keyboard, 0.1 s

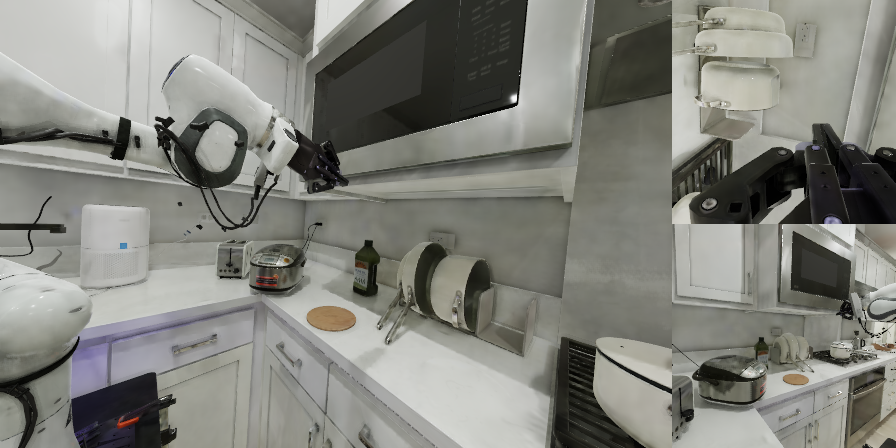R 10 -86 519, 71 29 64, 17 -95 25, 0. Camera 381, 0 3 100, 100 -7 0

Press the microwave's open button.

> d7 r2 s8 x1
